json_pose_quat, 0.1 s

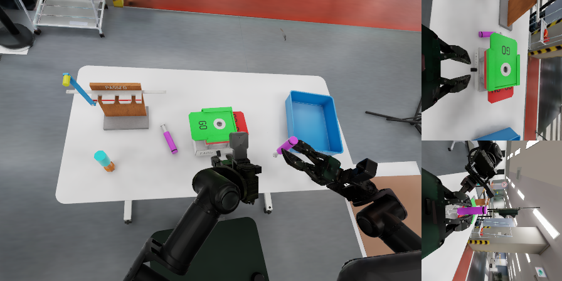R 379 -188 241, 64 77 0, 77 -64 0, 24. L 418 -21 82, 57 -1 -82, 0 -100 0, 35. Camera 176 188 850, 37 -21 -91, -16 -97 16
{"right": {"position": [0.379, -0.188, 0.241], "rotation": [0.297, -0.641, -0.300, -0.641], "gripper": 0.024}, "left": {"position": [0.418, -0.021, 0.082], "rotation": [0.002, 0.954, -0.002, 0.300], "gripper": 0.035}}

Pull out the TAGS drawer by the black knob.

{"right": {"gripper": 0.000}, "left": {"position": [0.427, -0.021, 0.068], "rotation": [0.003, 0.954, -0.002, 0.301], "gripper": 0.036}}
